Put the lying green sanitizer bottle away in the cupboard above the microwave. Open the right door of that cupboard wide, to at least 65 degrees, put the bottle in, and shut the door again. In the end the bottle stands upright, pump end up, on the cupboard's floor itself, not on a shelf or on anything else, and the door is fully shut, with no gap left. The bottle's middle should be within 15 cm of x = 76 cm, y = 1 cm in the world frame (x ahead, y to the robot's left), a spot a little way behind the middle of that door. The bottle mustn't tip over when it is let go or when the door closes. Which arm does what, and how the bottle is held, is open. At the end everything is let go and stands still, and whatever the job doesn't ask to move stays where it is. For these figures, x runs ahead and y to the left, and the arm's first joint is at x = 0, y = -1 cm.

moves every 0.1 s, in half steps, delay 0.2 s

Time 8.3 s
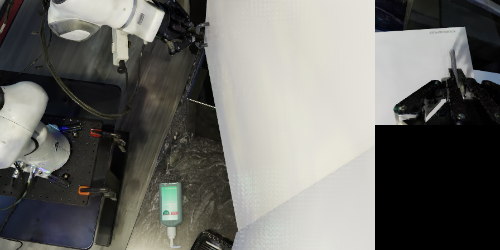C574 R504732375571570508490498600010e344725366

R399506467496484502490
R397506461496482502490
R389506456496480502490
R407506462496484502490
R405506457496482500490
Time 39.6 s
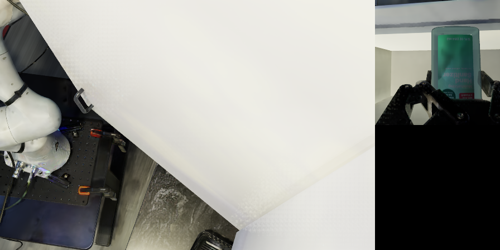C574 R543719352583536458545502589075e383738398

R602480461502496496490
R602476465502494496490
R601474469502494496490
R597474472500494496490
R572470484500494496490
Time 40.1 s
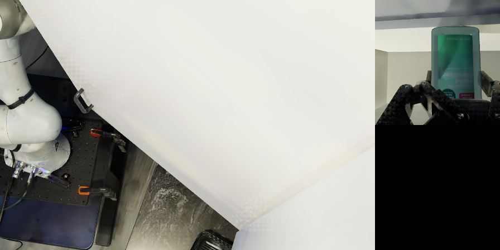C574 R560721342582537457546501589075e398736393

R561472489500494496490
R553474497500494496490
R550478498500494496490
R538476501500494496490
R530482503500496496490
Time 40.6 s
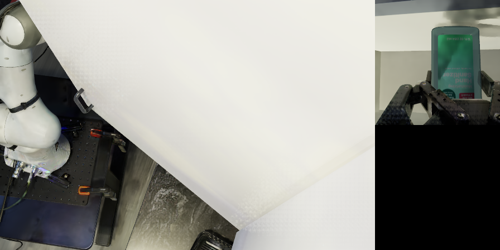C574 R570722337582537457546501589075e409736388

R522486506500496496490
R517488508500496496490
R513494509500496496490
R511498509
R509498509
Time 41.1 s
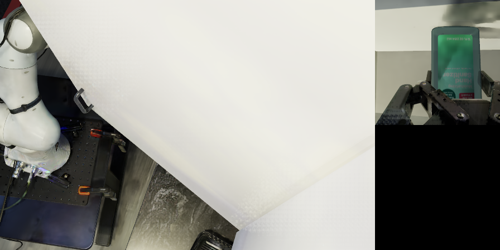C574 R574723336583536457546501589075e413737386

R507502509
R505508509
R505510509
R505508509
R503508508
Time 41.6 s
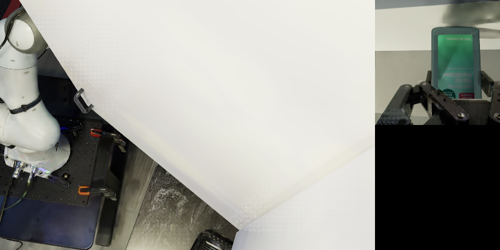C574 R575723336583535457545501589075e413737386

R503508506
R503508506
R503508506
R503508506
R501508506
R500508504
